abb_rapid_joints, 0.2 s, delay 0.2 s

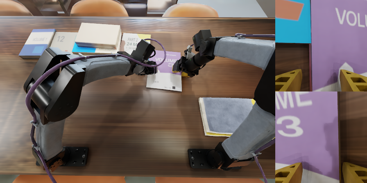R joints 6 117 80 -41 -18 20, 408 -216 21, 15 32 -93, -19 -92 -35, 45. L joints -40 130 91 -14 2 -39, 424 -58 22, 44 -41 -80, -12 -91 40, 44. Camera 54 1 554, 41 1 -91, 1 -100 0
T_ROB_R: MoveAbsJ [5.8,117.5,79.9,-41.5,-18.1,20.2], vmax, fine, tool0;
T_ROB_R: g_MoveTo 45.4;
T_ROB_L: MoveAbsJ [-40.3,129.8,90.8,-14.0,1.7,-39.5], vmax, fine, tool0;
T_ROB_L: g_MoveTo 44.1;

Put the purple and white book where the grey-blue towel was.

T_ROB_R: MoveAbsJ [7.2,118.7,81.0,-40.8,-18.6,20.2], vmax, fine, tool0;
T_ROB_L: MoveAbsJ [-41.1,131.4,92.4,-15.0,2.0,-39.8], vmax, fine, tool0;
T_ROB_L: g_MoveTo 45.0;
